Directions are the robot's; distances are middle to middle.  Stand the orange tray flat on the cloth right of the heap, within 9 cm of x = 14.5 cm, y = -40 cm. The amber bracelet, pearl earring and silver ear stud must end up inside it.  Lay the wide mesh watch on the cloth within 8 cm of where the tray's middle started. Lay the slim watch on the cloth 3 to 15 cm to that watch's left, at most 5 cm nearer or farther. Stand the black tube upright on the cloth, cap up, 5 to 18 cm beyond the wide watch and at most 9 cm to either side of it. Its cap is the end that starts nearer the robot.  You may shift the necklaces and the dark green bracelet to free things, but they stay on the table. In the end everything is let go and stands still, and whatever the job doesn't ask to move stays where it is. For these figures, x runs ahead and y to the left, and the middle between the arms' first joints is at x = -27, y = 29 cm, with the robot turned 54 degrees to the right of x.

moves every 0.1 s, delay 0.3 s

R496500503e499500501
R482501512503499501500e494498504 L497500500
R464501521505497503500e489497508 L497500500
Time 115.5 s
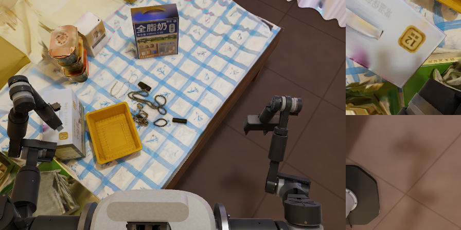C566 R603816370500600498600500499080e610795304 L388760357500600500571500430080e360763330

R447500529507495504500e484494512 L498499500
R430498534508494505500e480491516
R414495534509493506500e477488519
R401492531510492507500e475486520
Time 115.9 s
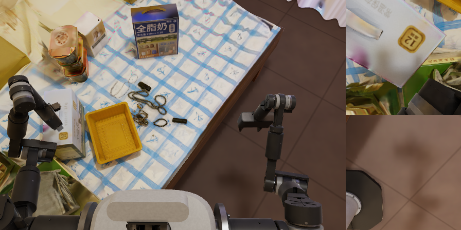C566 R593817376497600503600503502080e608793306 L388760357500600500571500430080e360763330

R392489525510492509500e473484520
R386487516510492510500e472482521
R385486505509492510500e473480521
R387487494507493509500e473478521
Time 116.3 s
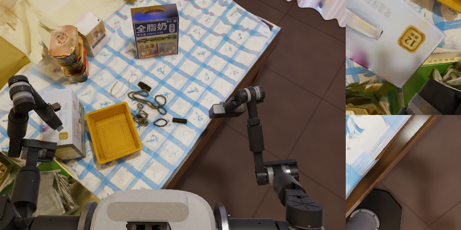C566 R556815390487598516599512511080e599788314 L388760357500600500571500430080e360763330

R394489486506494509500e474476520
R404492480505493508500e476476518
R417495477504494507500e478477516
R429497476503496506500e481478514
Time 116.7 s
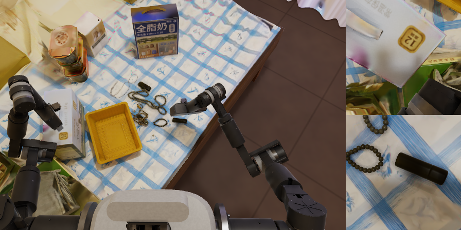C566 R508810392470592526594525522080e588780322 L388760357500600500571500430080e360763330

R443500477503497505500e483481512
R457501481502497504500e487484509
R471502485501498502500e490488507
R483501492e493492504
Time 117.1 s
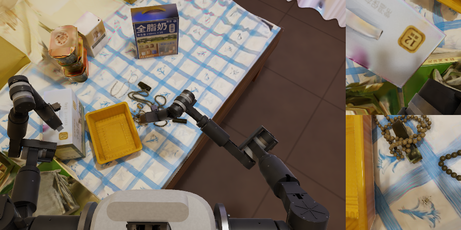C566 R475809383459587528590533529080e580771328 L388760357500600500571500430080e360763330

R492500497e497497501
R496499499
R497499499
R497499499
